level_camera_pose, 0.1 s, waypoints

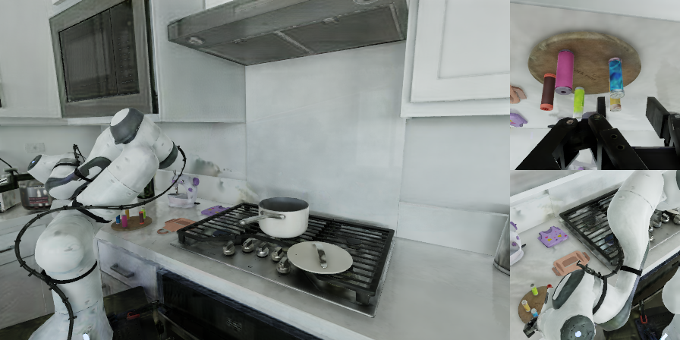R -686 362 1133, 30 72 63, -90 0 43, 42. Camera 465, 0 17 99, 100 1 0
R329590533530572563410500543042

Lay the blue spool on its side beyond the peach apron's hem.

R332598540530572563410500543042
